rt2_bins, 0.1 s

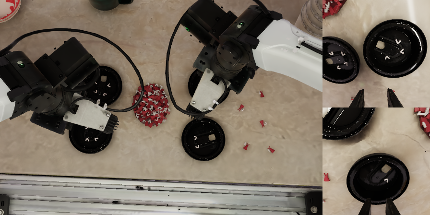R 265 -120 54, 5 6 -100, 53 85 7, 20. L 197 171 65, 8 -8 -99, -92 39 -10, 32. Camera 1 6 860, 24 -2 -97, -1 -100 1

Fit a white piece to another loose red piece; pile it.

0 129 131 128 128 128 128 200 127 138 122 130 131 138 168
